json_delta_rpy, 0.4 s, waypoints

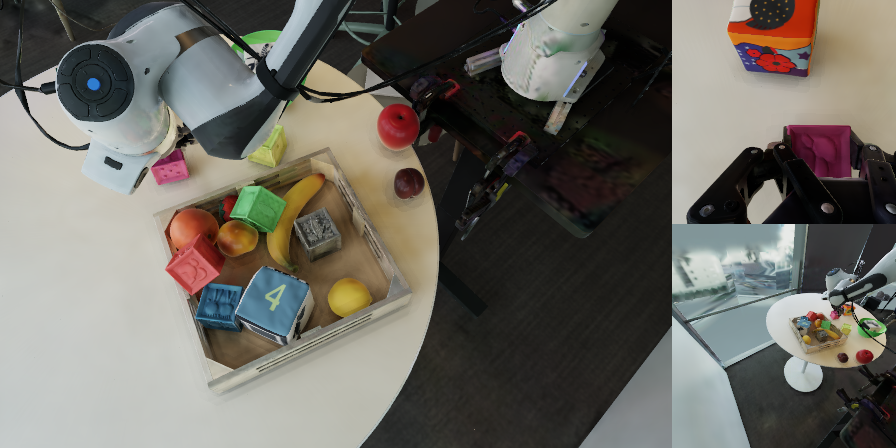R 668 -292 47, -14 -47 -87, -94 34 -3, 51. Camera 747 234 648, -30 -34 -89, -75 66 0

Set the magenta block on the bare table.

{"arm": {"position": {"x": -1.4, "y": 4.7, "z": -3.9}, "rotation": {"roll": 1.5, "pitch": 1.3, "yaw": 0.0}, "grip": 0.13}}
